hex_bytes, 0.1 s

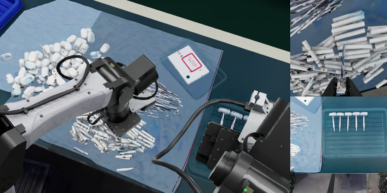R 166 578 157, 19 88 44, 92 -1 -38, 94. L -67 821 285, -2 100 -1, 64 0 -77, 13. Camera 890, 0 91 41, 100 0 0

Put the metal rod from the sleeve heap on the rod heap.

8008008008008008000008047FA800800800800DE9
